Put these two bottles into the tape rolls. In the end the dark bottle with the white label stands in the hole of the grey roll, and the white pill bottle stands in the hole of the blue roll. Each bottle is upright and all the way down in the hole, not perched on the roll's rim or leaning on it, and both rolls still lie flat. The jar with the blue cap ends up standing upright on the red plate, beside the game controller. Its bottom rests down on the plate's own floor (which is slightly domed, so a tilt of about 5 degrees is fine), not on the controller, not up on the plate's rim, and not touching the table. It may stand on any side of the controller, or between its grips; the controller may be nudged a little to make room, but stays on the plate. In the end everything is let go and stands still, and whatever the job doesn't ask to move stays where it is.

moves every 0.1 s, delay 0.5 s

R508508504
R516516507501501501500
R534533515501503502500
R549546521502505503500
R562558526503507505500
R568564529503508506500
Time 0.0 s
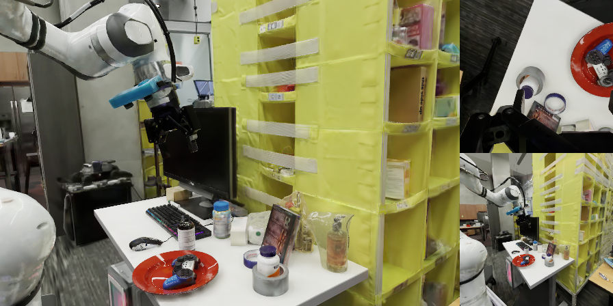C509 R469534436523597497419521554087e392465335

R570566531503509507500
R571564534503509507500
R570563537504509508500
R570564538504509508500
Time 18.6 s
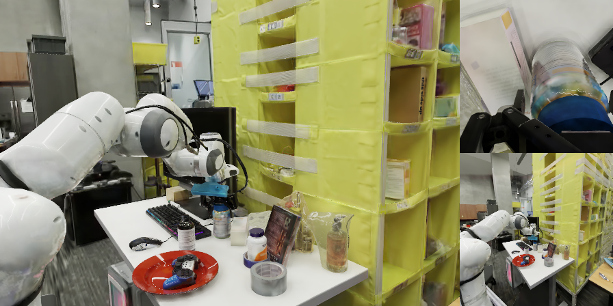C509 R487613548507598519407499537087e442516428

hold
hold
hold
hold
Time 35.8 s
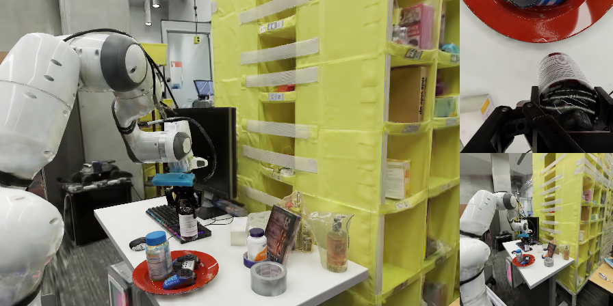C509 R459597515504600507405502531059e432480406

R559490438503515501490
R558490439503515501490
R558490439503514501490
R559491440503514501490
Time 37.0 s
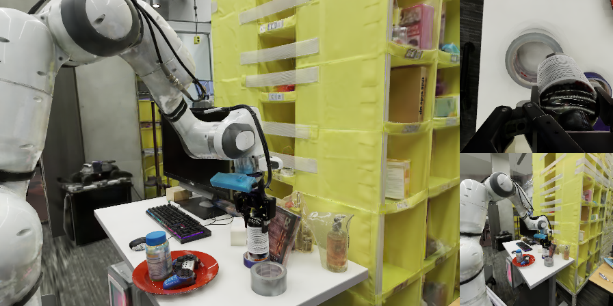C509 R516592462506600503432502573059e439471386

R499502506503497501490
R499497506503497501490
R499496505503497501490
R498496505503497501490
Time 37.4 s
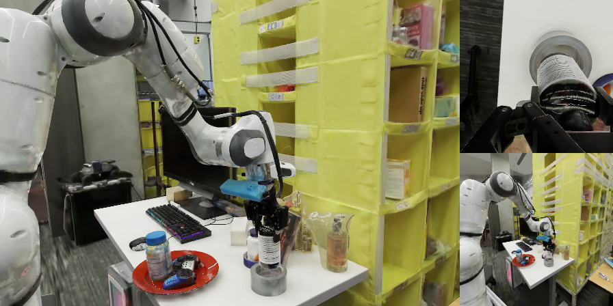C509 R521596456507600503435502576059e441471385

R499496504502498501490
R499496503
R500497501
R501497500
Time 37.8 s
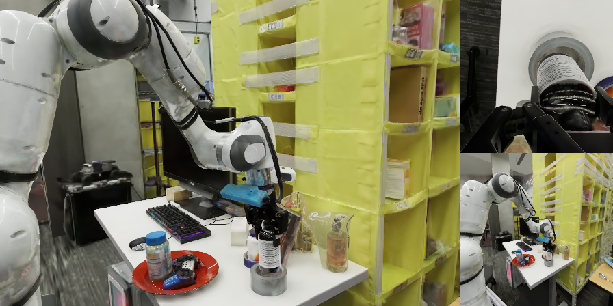C509 R521598456506600503435502576059e442472386

R501497499
R501498499
hold
hold
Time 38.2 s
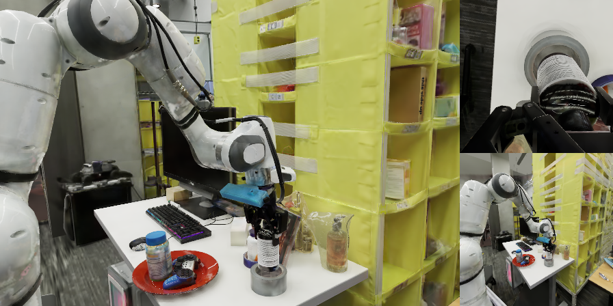C509 R520598458505600505433500574059e442472386

hold
hold
hold
hold
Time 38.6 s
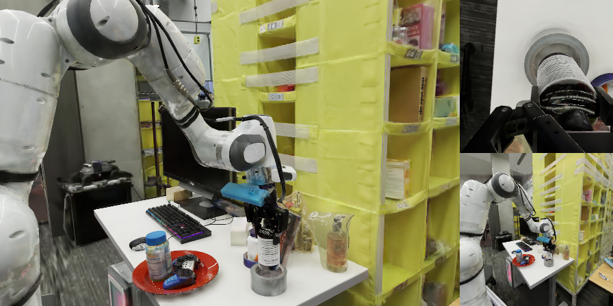C509 R521597458506600506433500574059e443472386

R499508499
R499516500500500500490
R500525501501500499490
R501533502
R502538503
R503539503
R503533503
R503527503
R501519501
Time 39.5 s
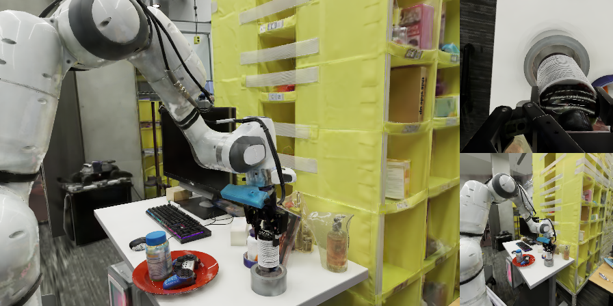C509 R520600457505600506433499574059e443473387

R499513499500500500490
R499509499
R499507500
R500506500
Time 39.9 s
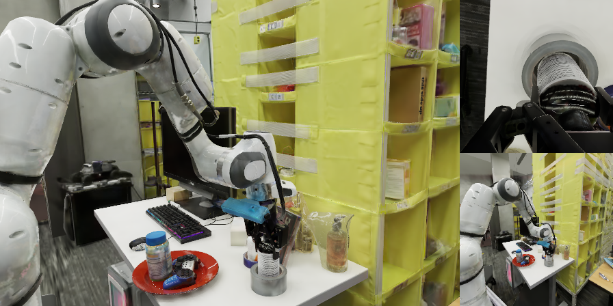C509 R520609457505600506433499574059e447476390

R500506500
R500506500
R500506500
R500505500
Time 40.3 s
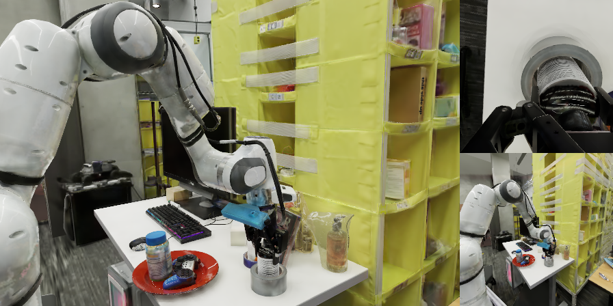C509 R520611457505600505433499574059e448477391

R500504500
R501503501
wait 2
R499502499
R499502499
R499502499
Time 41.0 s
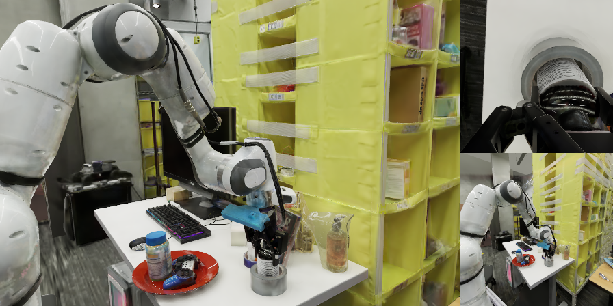C509 R520612457505600505433499574059e448477391

R499502499
R499502499
R499502499
R498502499
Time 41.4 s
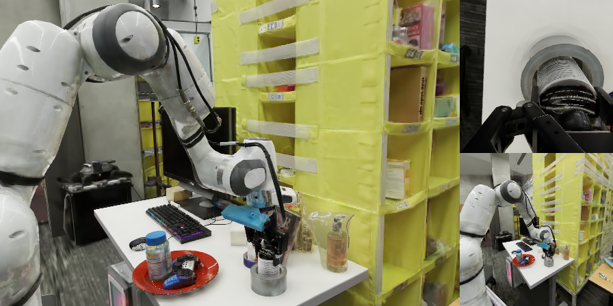C509 R520612457505600506433499574059e448477391

R498502499500500500528
R498502499500500500528
R498502499500500500528
R499500500500500500520
R501498501500500500510
R501497502
R501497502
R501497502
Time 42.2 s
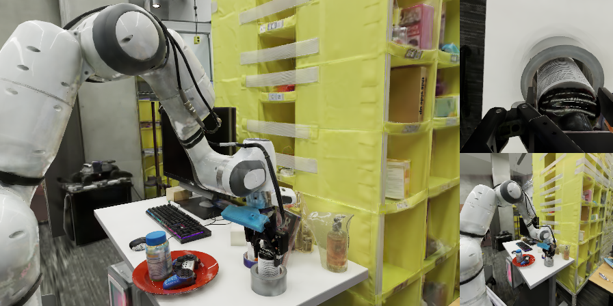C509 R520613457505600506433499574072e448477391

R501497502
R501497502
R501498501
hold
R499488500
R499478499
R498455498
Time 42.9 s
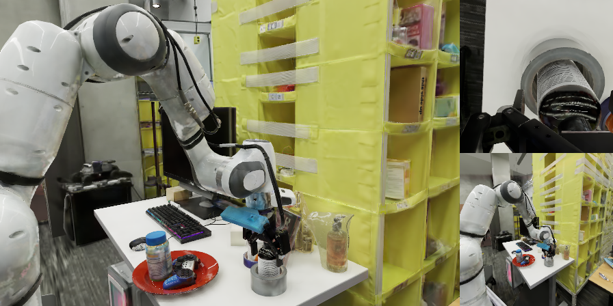C509 R520613457505600506433499574087e448477391

R496437496
R491424491
R485418485
R478429478
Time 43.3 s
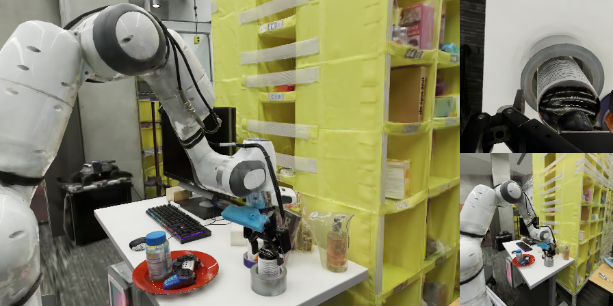C509 R521612458506600506433499574087e448477391

R473441472
R473461471
R476475473
R482489479
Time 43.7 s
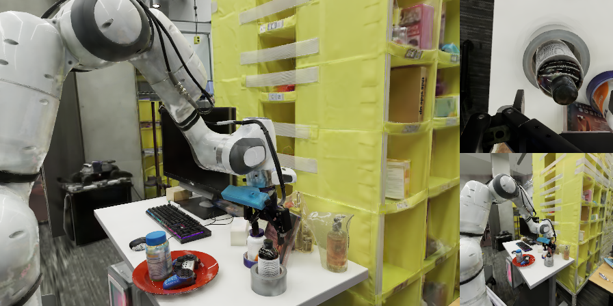C509 R521596459507600507433499574087e442472386

R488497484
R492501488
R494502490
R495502491
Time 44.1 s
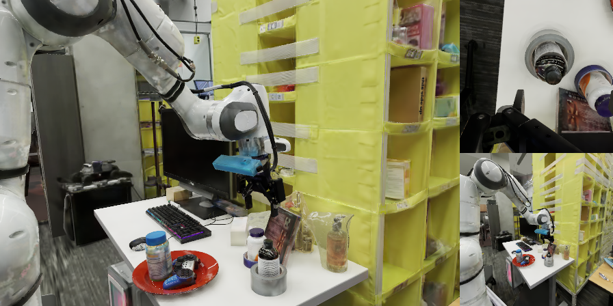C509 R516577455507600507433499574087e432465377

R496500492
R498499494
R500498496
R501499497
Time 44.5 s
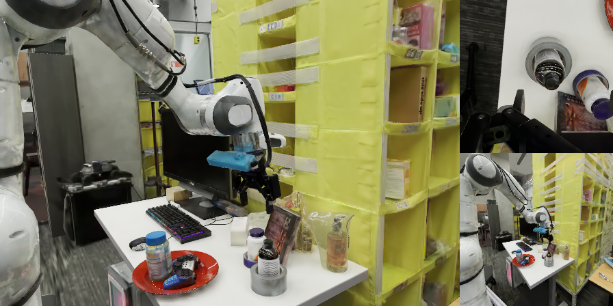C509 R514575452506600507433499574087e428464374

R501500499
R501500499
R501501500
hold
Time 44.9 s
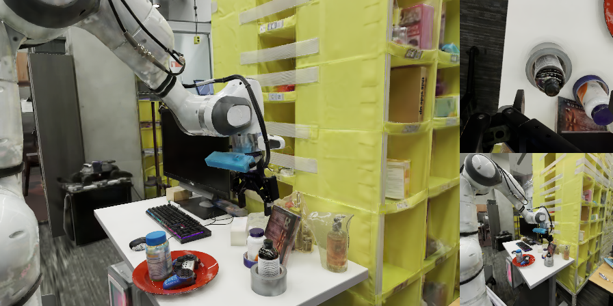C509 R512576451505600506433499574087e428463374

hold
hold
hold
hold
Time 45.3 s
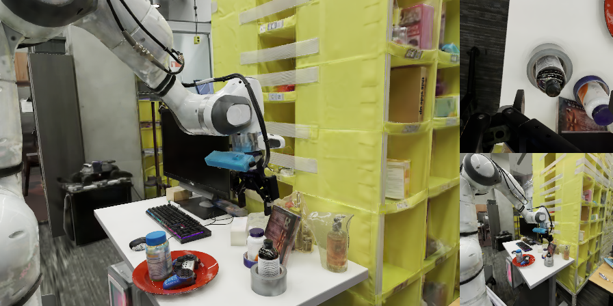C509 R512575450505600506433499574087e428463373

hold
hold
hold
hold
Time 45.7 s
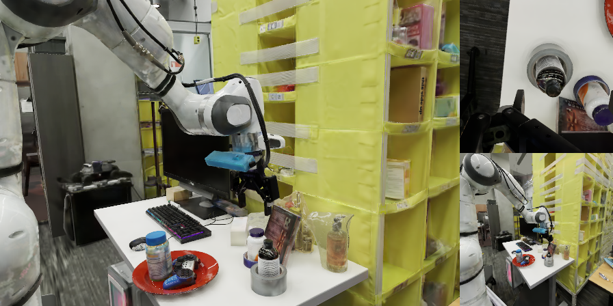C509 R512575450505600506433499574087e428463373

hold
hold
hold
hold
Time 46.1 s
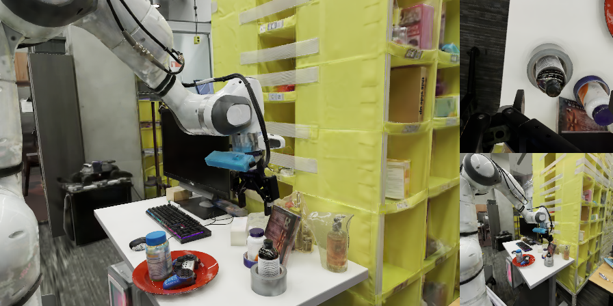C509 R512575450505600506433499574087e428463373

done
